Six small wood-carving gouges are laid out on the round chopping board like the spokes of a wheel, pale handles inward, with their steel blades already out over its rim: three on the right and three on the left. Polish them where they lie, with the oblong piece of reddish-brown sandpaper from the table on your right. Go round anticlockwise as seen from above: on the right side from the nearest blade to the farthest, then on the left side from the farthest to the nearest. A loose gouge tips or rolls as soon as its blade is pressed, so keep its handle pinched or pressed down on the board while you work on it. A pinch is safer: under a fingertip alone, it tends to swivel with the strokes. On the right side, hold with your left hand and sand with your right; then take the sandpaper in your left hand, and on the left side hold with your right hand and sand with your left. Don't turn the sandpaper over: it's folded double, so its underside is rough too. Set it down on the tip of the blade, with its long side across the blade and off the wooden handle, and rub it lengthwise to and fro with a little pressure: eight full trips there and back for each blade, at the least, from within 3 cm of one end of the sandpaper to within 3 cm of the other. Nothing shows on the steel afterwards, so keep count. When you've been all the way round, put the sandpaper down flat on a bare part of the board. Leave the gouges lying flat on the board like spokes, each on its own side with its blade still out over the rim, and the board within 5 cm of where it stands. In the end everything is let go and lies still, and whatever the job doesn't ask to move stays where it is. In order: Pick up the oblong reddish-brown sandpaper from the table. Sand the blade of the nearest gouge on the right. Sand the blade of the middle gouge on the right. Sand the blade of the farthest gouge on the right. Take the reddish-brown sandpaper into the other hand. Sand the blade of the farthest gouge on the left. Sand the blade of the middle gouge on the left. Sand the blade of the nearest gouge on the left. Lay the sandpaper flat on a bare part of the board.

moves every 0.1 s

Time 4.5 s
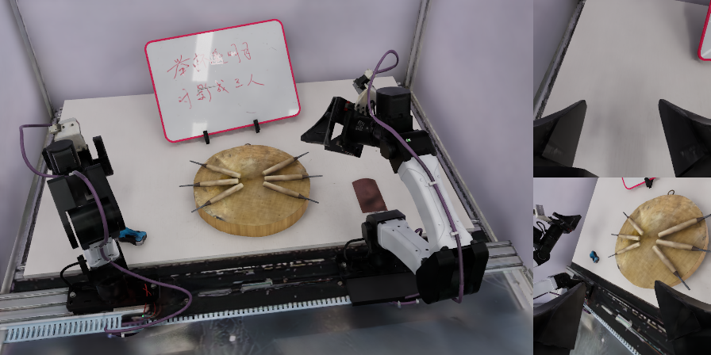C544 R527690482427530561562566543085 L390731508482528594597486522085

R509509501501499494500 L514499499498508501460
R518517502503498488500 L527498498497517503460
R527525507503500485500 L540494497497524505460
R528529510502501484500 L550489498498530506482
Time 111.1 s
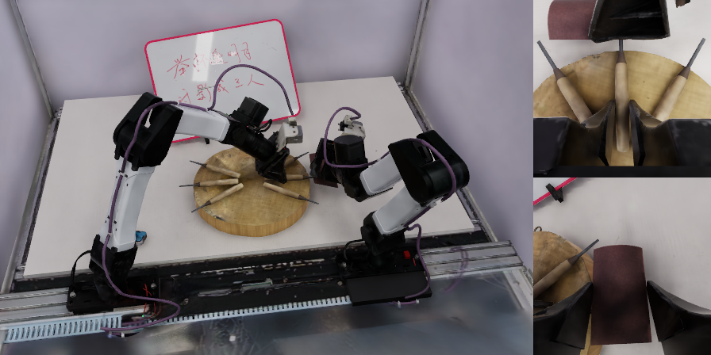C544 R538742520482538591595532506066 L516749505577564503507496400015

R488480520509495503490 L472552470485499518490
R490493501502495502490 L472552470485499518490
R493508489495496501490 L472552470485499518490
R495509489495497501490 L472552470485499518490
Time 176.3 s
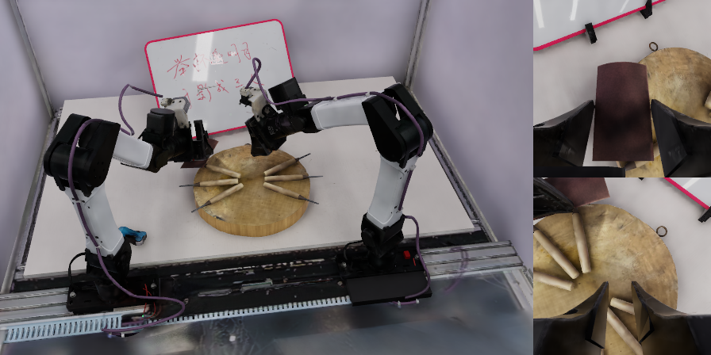C544 R490730518434563541553501585028 L459737525541543580590468471066

R454506488501483500500 L479458493512521485490
R465505492501487500500 L488462494512517489490
R469505494501491500500 L489463498512511493490
R472505497501495500500 L490463502513506496490
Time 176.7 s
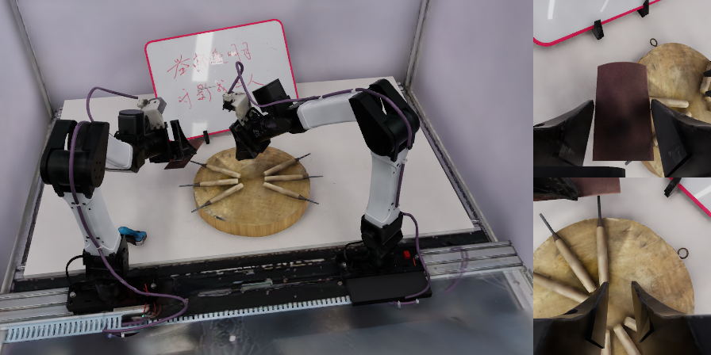C544 R480731516430562534544500590028 L451736523551539576584458465066

R472505498501497500500 L486463505513503497490
R476506499 L485465506512501498490
R483510498 L491467506512501499490
R488512499499500499500 L500469504511503499490
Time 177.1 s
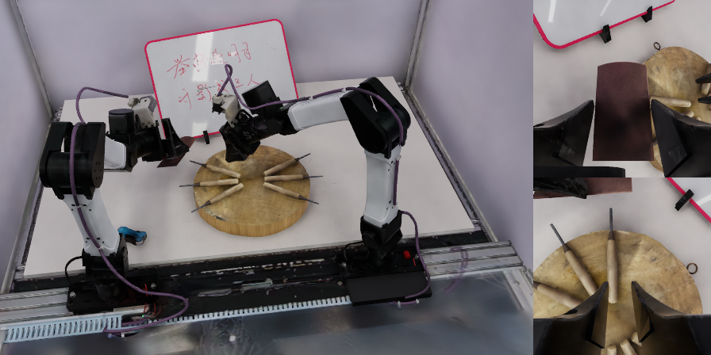C544 R474732515428562532541500591028 L446734523551537578584458466066

R490514498499500498500 L504469503511504500490
R491515497 L504470503511504500490
R491515496498499498500 L504470504511503500490
R492514496 L503470504510503499490
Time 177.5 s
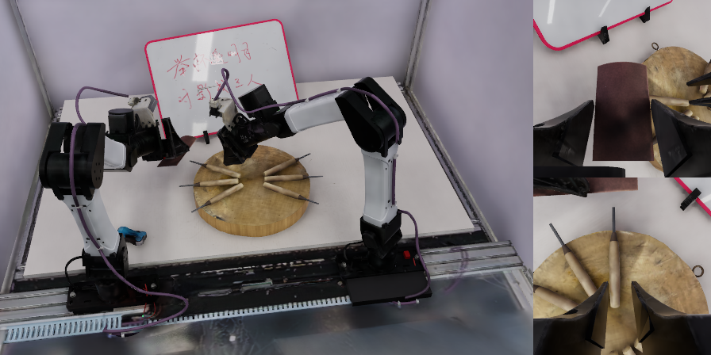C544 R473735514428562531540500592028 L446732523552536578583458464066

R492514496498499498500 L503472504510503499490
R493513496498499498500 L502480504507502500490
R494512496498499498500 L501487505505501500490
R494509496 L500492505503500500490
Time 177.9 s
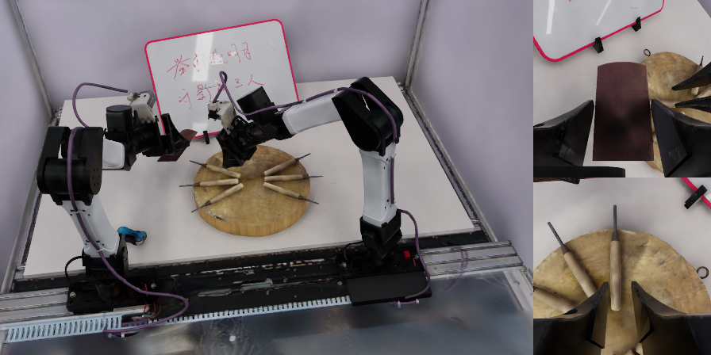C544 R472736514429563530539500592028 L447728523554531578582460460066

R495507497 L499493505
R495506497 L499494505
R495506497 L499496504
R495506497 L499499502
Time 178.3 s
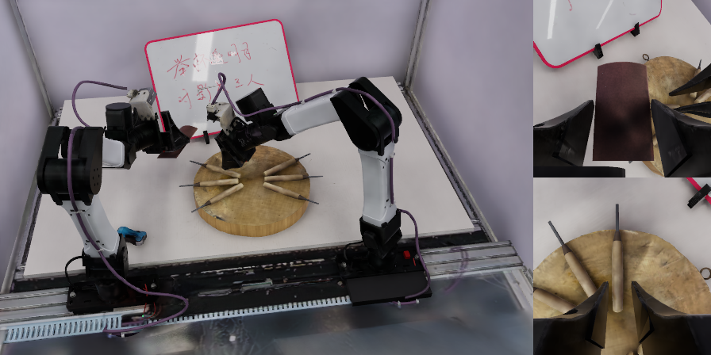C544 R472738513429564529539500592028 L447726524554529579582461458066

R497503499
L499503500
R500498502 L499503500
R500499502 L500503500
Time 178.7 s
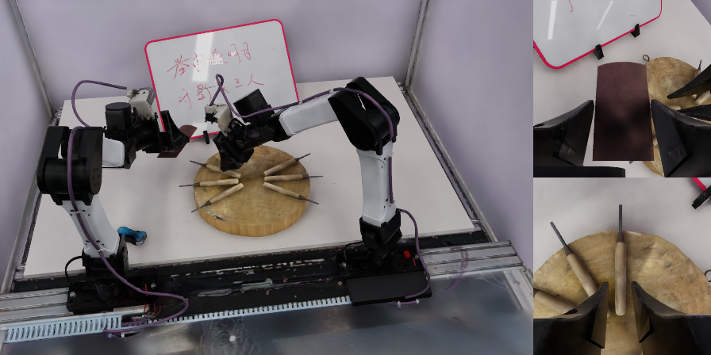C544 R471738513429564529538501592028 L447726524554529579582461459066

L500502500
L500502500
L500502500
L500502500
L500502500
L500502500
L500502500
L500502500
L500502500
hold
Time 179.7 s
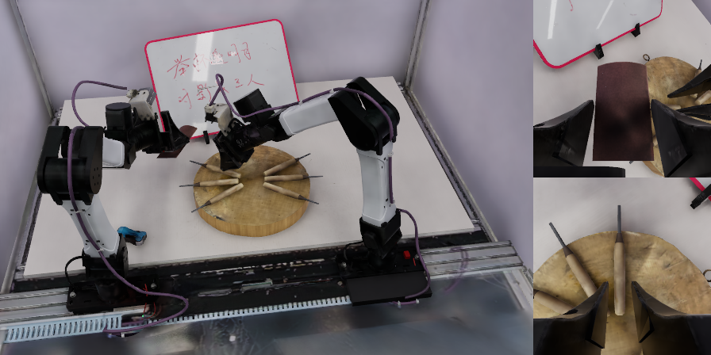C544 R471738513429564529539501592028 L447726524554529579582461459066

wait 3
R499502501500503500500 L497498503501501501490
R497505502500505500500 L494495505501502501490
R496504502500505500500 L494495505501503501490
R496506500 L497498501500503501490
R496506499500500500500 L501503497499503501490
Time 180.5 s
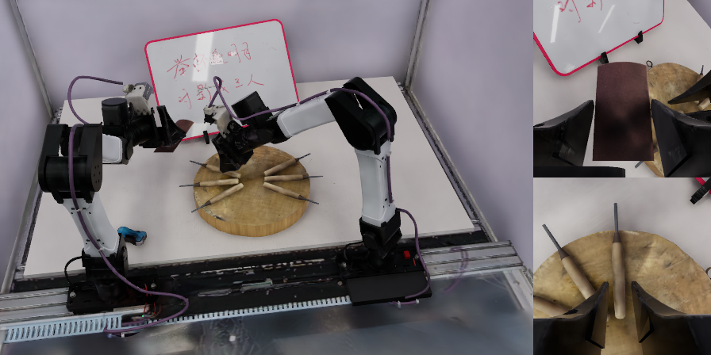C544 R470740514431565532542501591028 L445724527553528580583462458066

R496505500 L503505495498503501490
R497508499 L503505495499503501490
R498508499 L503505495499503501490
R498506499 L503504496
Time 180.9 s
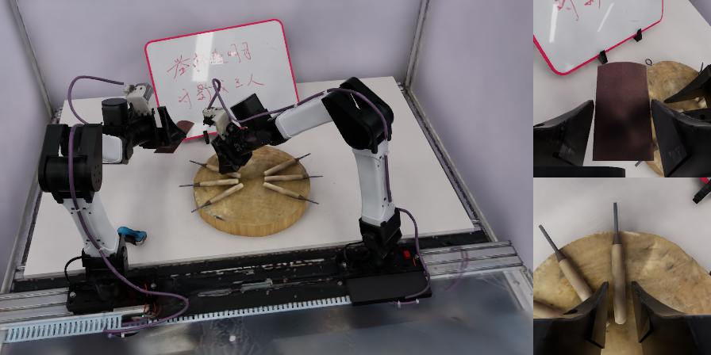C544 R470742514431565532542501591028 L445724527554528579582462457066

R499506498 L502504496
R500508497 L501504497
R501508497 L500503498
R502508496 L500503498
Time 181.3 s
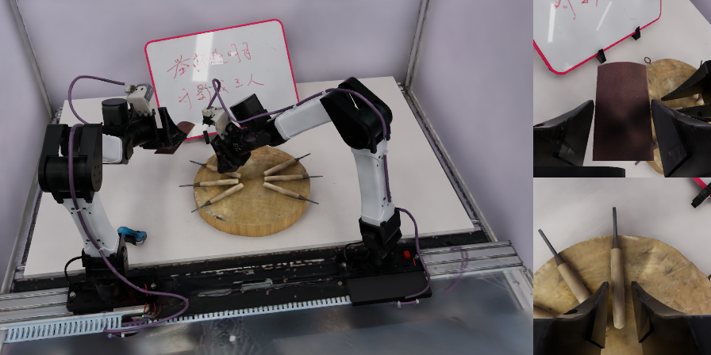C544 R469742515430564532542501591028 L446724526555528578582463456066

R503508495 L500503499
R503507495 L500503499
R503507495 L500502499
R504507495 L500502499
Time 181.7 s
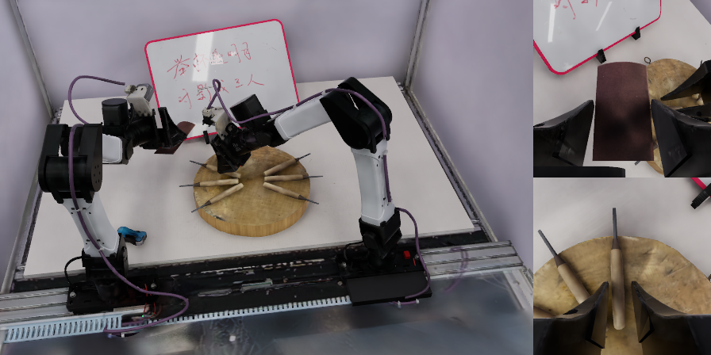C544 R469742515430564532542501591028 L446724526555528578582463456066

R504507495 L499502499
R503505496 L499502499
R501501498 L499502499
hold
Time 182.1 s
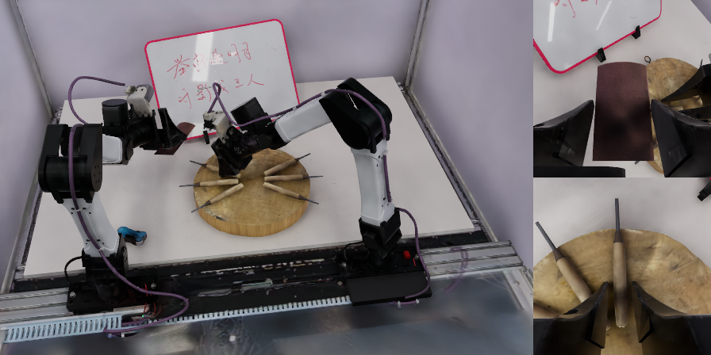C544 R470744513431565531542501591028 L446725526555529578582462456066

hold
hold
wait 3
R500500501501500501489
R500501501501500501489
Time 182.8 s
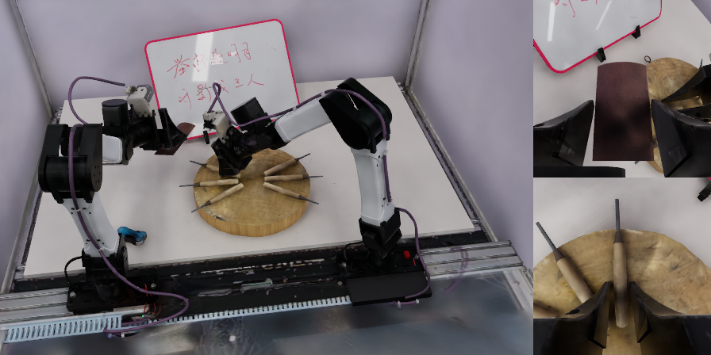C544 R469744513431565531542501591022 L446725526555529578582462456066

R501503499500500500492
R503505498499500498500
R504507497498500497500
R505510496497500496500
R505510496497500496500
R505510496497500497500
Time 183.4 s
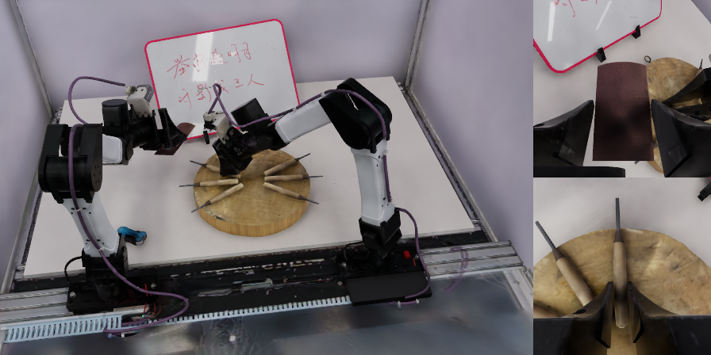C544 R470745513431565531542501591018 L446725526555529578582462456066

R505509496497500497500
R505509496498500497500
R505509496498500497500
R505509497498500497500
R504508496498500497500
R504508496498500497500
R504508496498500497500
R504508496498500497500
R504508496498500497500
R506512494496500496500
R509517492495500494500
R516528487492500490500
R522539482489500487500
R526544478488500485482 L504513496496500502490
R528549474486500483482 L507523494494499504490
